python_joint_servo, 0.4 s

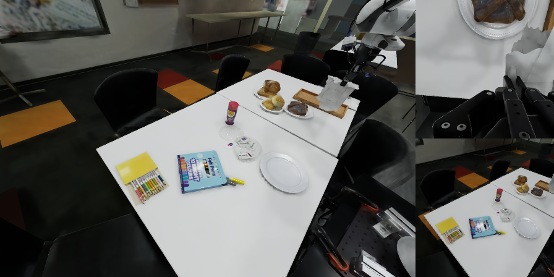R joints -17 34 -34 -95 21 127 104, 499 485 228, 7 2 -100, 95 30 7, 9. Camera -480 310 518, 46 54 -71, 81 -59 7
arm.servo_j([-0.292, 0.602, -0.594, -1.657, 0.369, 2.213, 1.816])
arm.gripper.move(0.009)

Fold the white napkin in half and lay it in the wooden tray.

arm.servo_j([-0.292, 0.605, -0.609, -1.623, 0.368, 2.170, 1.862])
arm.gripper.move(0.000)
